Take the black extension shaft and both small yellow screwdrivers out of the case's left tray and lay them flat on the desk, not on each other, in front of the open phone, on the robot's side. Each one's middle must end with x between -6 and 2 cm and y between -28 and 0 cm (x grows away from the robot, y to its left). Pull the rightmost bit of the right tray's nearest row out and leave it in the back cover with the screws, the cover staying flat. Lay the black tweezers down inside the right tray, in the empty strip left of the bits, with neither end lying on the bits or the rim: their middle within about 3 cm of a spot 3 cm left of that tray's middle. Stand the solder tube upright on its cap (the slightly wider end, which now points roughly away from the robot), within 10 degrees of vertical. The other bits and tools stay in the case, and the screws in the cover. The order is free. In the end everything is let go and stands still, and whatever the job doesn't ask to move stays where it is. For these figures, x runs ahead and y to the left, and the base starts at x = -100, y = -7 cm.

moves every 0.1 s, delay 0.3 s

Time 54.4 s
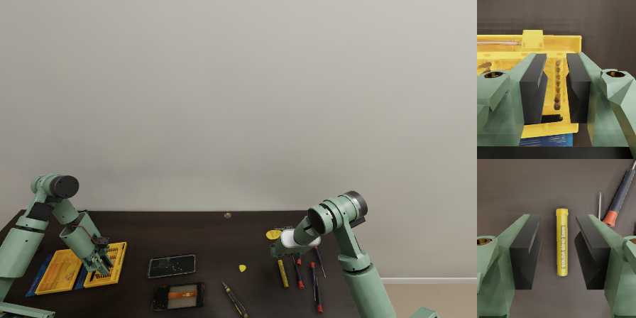C537 R537674350496594533600501510025e578642276 L392688344521597485516481403014e373638287 E500537

L502507498
L501506499
L500503499500500500486
L500501500500500500486
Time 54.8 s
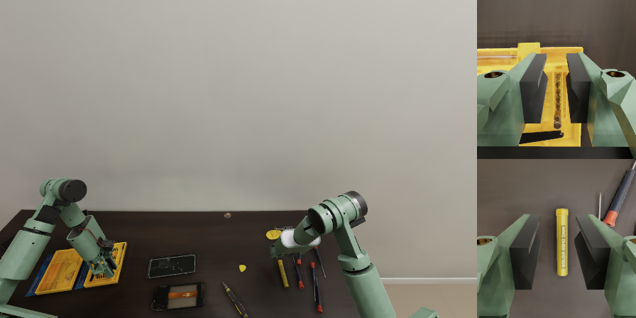C537 R537674350496594533600501510025e578642276 L395692344520597484515481403014e374639287 E500537

L500500500500500500495
hold
hold
hold
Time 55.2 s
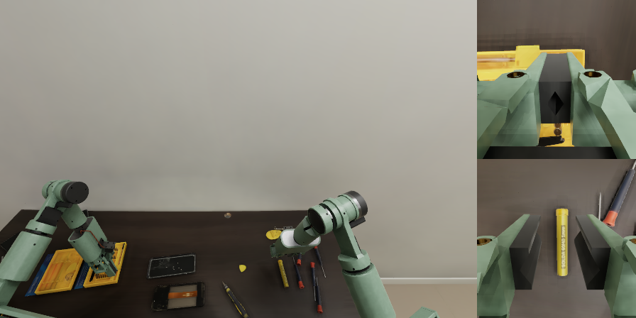C537 R537674350496594533600501510025e578642276 L395693343520597484515480403000e375639286 E500537

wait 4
L500500500500500500514
L500500500500500500512
L500499500500500500511
hold
hold
hold
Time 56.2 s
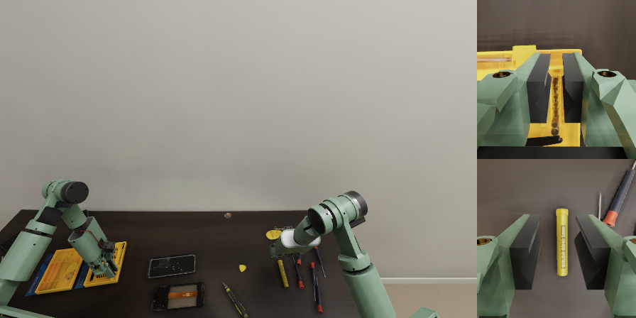C537 R537674350496594533600501510025e578642276 L395693343520597483515480403009e375639286 E500537

L498500500
L497500500
L498499500500500500490
L499500499500500500490
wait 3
